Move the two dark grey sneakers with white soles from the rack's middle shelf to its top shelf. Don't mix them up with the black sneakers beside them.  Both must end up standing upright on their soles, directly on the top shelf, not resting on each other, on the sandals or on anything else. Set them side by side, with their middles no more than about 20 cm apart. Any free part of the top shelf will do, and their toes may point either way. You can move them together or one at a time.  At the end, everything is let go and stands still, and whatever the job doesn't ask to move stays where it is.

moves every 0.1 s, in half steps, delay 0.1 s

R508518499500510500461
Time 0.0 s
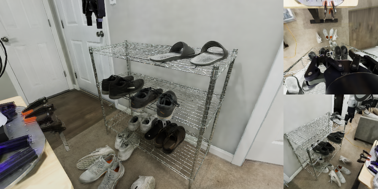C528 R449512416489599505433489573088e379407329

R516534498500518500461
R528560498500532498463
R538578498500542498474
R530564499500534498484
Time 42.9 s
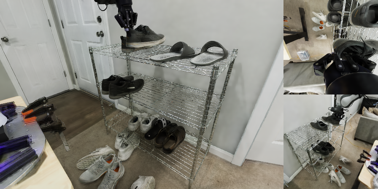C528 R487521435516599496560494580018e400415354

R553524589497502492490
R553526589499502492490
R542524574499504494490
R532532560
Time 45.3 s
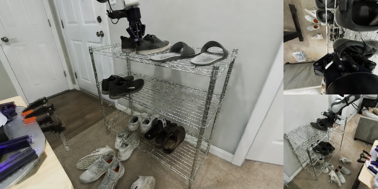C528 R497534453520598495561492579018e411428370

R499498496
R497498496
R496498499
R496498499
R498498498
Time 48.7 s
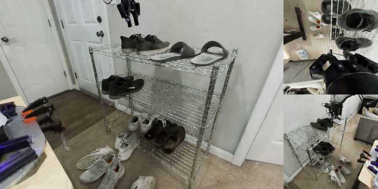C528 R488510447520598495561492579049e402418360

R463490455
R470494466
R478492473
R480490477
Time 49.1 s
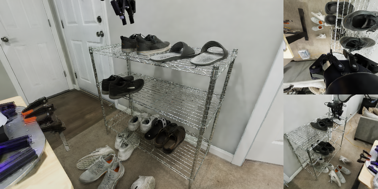C528 R483508441519598494561493579049e398414354

R480488479
R482486478
R485488484
R490490487
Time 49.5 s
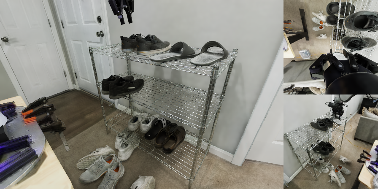C528 R481508439518598494561494579049e396413352

R493492491
R495494493
R495494493
R495494495
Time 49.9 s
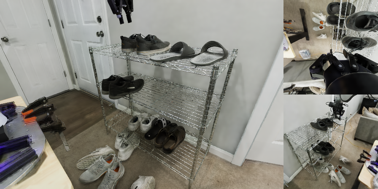C528 R481507438518598494561494579049e396413351

R498496498
hold
hold
R501502504
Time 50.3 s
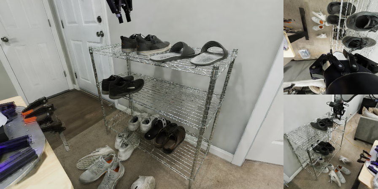C528 R480506437520598494560492579049e395412350

R501502504
hold
hold
hold
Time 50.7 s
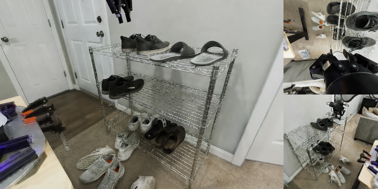C528 R480506438520598495561492579049e394412349

hold
hold
hold
hold
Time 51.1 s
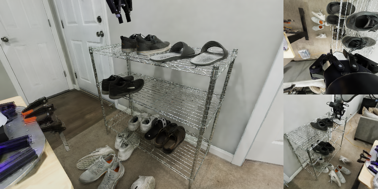C528 R480506438520598495561492579049e394412349

hold
hold
hold
hold
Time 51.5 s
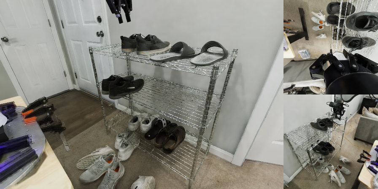C528 R480506438520598495561492579049e394412349

hold
hold
hold
hold
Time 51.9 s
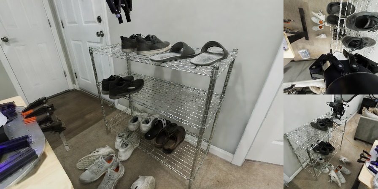C528 R480506438520598495561492579049e394412349

done
